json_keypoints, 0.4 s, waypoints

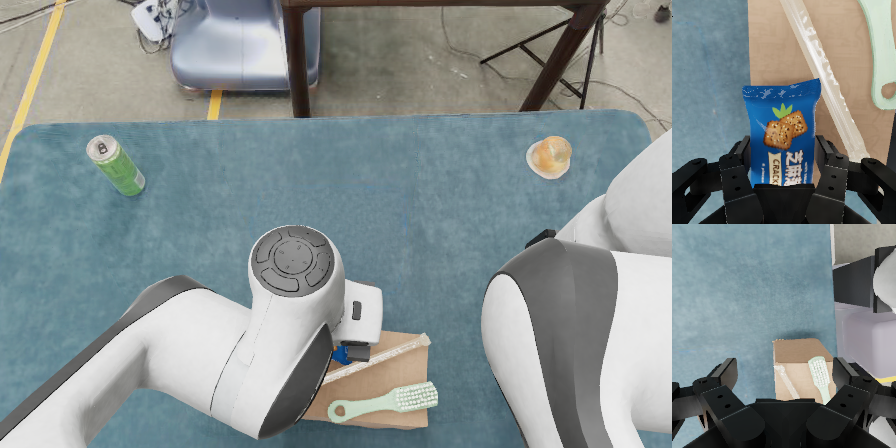R 343 -192 340, -6 2 -100, -99 11 6, 85. L 348 59 176, -3 -1 -100, -99 10 3, 54. Camera 230 30 864, 40 -1 -91, 0 -100 1
{"right": {"points": [350.3, -194.7, 460.2, 394.6, -197.8, 337.1, 290.9, -186.7, 343.9]}, "left": {"points": [351.3, 60.0, 295.8, 311.0, 62.5, 176.9, 384.6, 55.3, 174.8]}}

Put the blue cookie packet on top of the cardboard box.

{"right": {"points": [350.2, -195.2, 461.2, 394.8, -198.0, 338.1, 290.8, -187.7, 344.8]}, "left": {"points": [355.0, 58.9, 297.9, 314.6, 62.1, 179.1, 388.1, 55.0, 176.9]}}
